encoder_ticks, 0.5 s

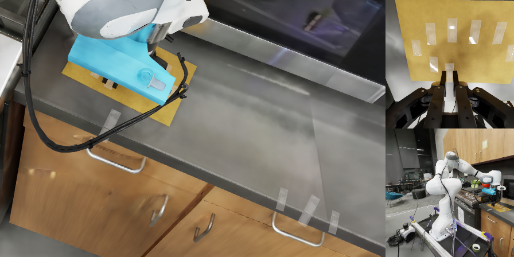R joints 54 49 -78 -131 66 122 -39, 466 -193 177, 1 3 -100, -47 -88 -3, 13. Camera 3 2 1008, 39 -33 -86, -13 -95 30
2661,2608,1164,556,2798,3437,1607,13

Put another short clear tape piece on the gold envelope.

2655,2634,1174,567,2807,3444,1623,0
